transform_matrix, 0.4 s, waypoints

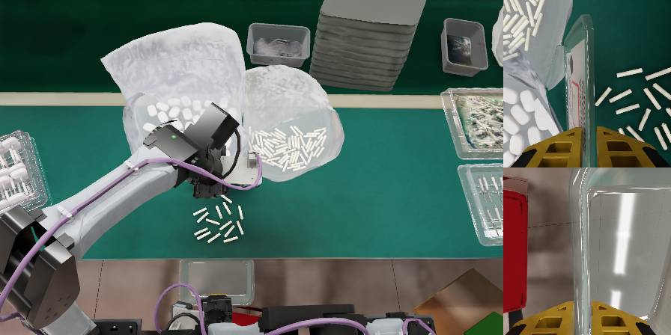R 73 50 -71, 49 1 -87, 87 0 49, 7. L 309 32 124, 16 -30 -94, -99 0 -17, 5. Camera 8 4 869, 40 -4 -91, -1 -100 3
right matrix: -0.004 0.870 0.494 0.073 1.000 -0.001 0.009 0.050 0.008 0.494 -0.870 -0.071; gripper: 0.007
left matrix: -0.052 -0.986 0.161 0.309 -0.953 0.000 -0.303 0.032 0.299 -0.169 -0.939 0.124; gripper: 0.005

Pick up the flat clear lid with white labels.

right matrix: -0.003 0.870 0.493 0.073 1.000 -0.002 0.010 0.048 0.009 0.493 -0.870 -0.070; gripper: 0.000
left matrix: -0.037 -0.994 0.104 0.307 -0.956 0.005 -0.293 0.034 0.291 -0.110 -0.950 0.125; gripper: 0.000
